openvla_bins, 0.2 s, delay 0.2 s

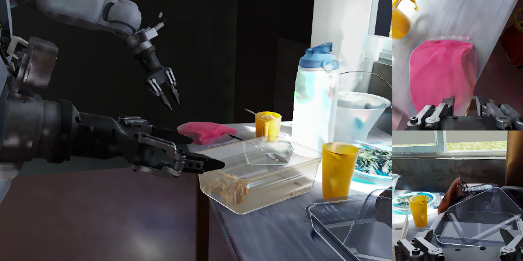R 10 28 557, 86 15 49, 43 30 -85, 90. L -66 -73 1316, 47 86 21, -73 51 -46, 30. Camera 431, 1 -95 -31

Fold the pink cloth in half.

128 128 128 128 128 128 255 128 129 128 130 128 129 84
